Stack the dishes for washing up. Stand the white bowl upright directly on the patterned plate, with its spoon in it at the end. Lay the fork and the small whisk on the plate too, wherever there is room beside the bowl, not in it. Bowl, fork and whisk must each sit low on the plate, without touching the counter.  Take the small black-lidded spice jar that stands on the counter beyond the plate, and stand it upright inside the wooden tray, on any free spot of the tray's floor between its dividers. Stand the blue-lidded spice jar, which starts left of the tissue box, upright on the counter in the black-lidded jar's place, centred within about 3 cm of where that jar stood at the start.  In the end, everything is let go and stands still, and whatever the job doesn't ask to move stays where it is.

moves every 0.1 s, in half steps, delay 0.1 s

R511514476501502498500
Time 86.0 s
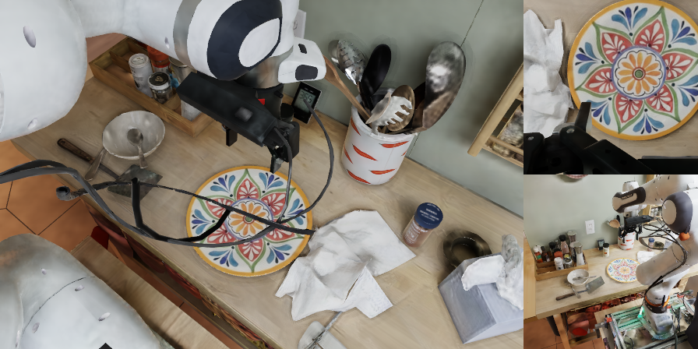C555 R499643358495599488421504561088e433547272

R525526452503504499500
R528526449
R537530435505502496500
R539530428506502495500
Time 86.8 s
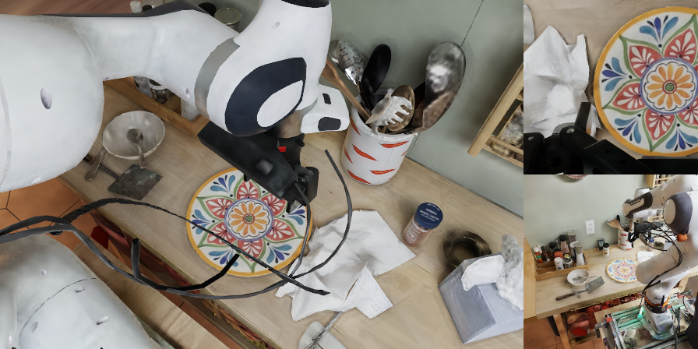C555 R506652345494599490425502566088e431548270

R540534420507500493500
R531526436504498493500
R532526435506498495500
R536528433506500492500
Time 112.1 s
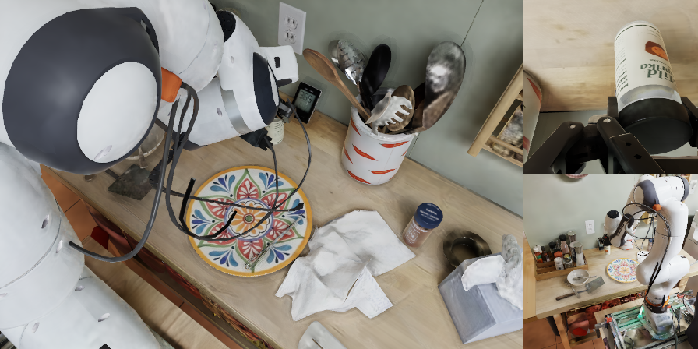C555 R512674415530589536423500564050e459548310

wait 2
R471490497
R441482494500498500490
R432480493
R416472484500498500490
R410468473
R401464464498500499490
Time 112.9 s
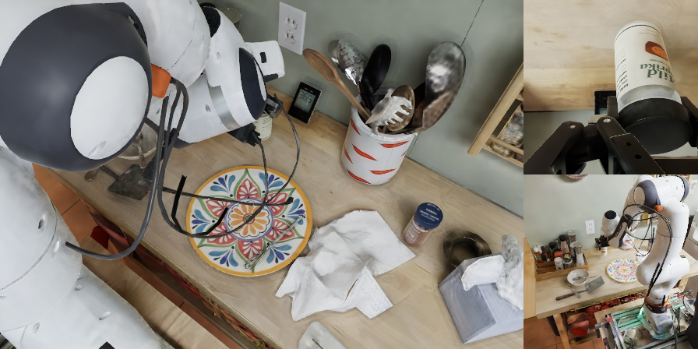C555 R502672417528588538420499560050e456548309

R422470462
R420468460
R419468459497504498490
R409466460497502498490
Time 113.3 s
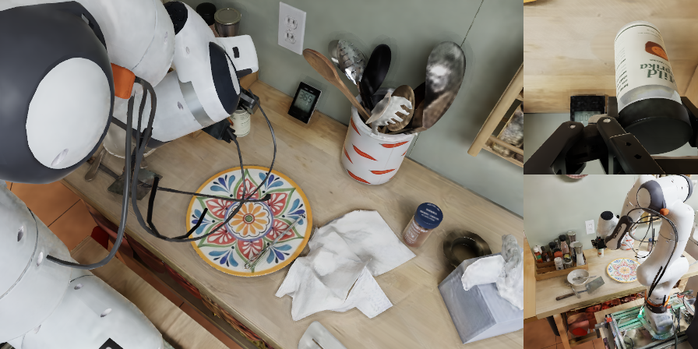C555 R491669416527588539419499558050e451546304

R427472462
R424472466
R422474469497504498490
R411472474498502499490
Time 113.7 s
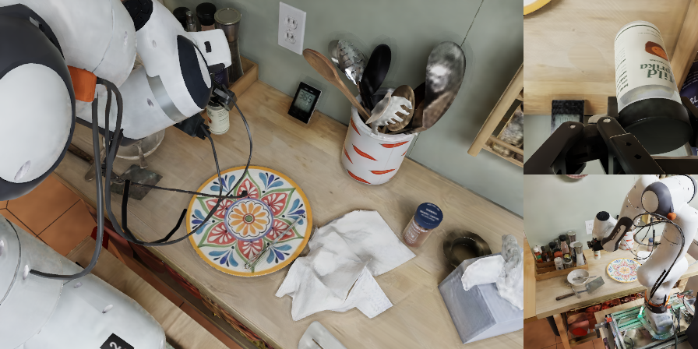C555 R479665415526588540418499557050e446545298

R429478473
R427478479497502498490
R426480484497502498490
R416480492497502498490
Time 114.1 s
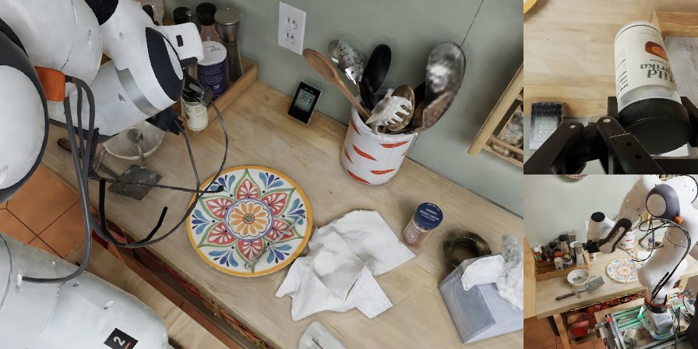C555 R467663415525588540416499554050e442545294

R432484493
R433484503498502496490
R432484514499500497490
R424484523498500499490
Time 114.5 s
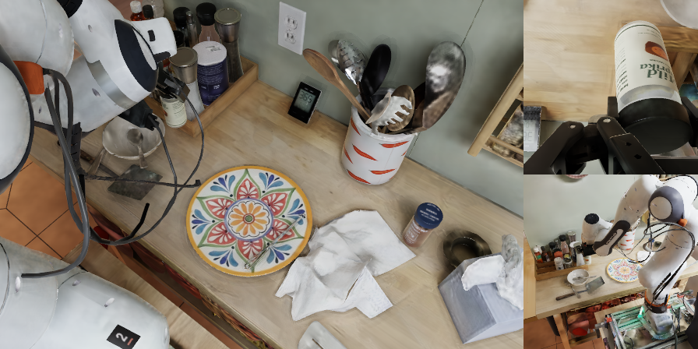C555 R456661417523588541415499552050e440545293

R440488520
R439494529497500498490
R436500537497500498490
R427502547497498498490
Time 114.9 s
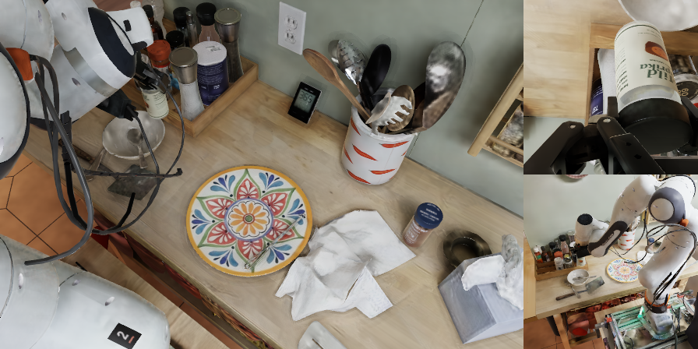C555 R445659421522588542413498549050e439545294

R444504539
R447504546497500498490
R447506553495498497490
R438506562496498495490
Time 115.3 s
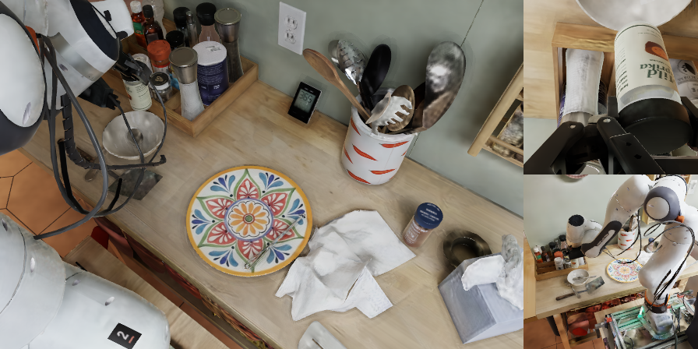C555 R435659427520588543411498546050e440545300

R451506551
R449508557498498496490
R450510563
R446510572498498496490
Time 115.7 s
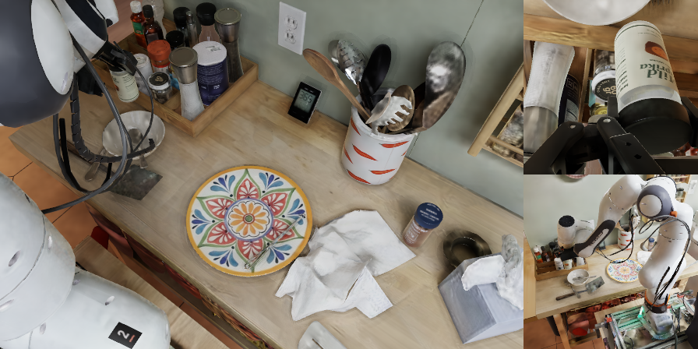C555 R427659434519588543410498543050e442547309

R457508560
R458510566
R458512573
R454512582
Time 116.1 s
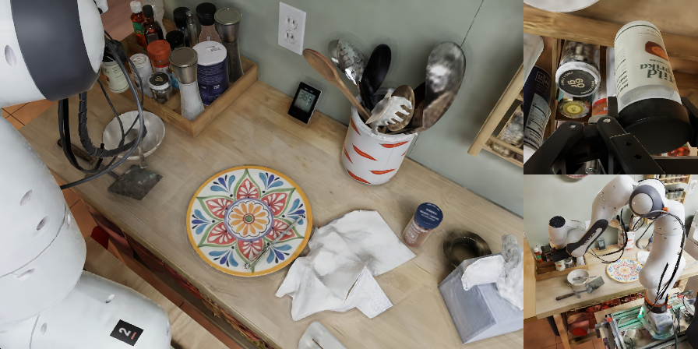C555 R419660443518589543409498541050e444550318

R461512568
R464514575
R469516578501504496490
R472514580501504496490
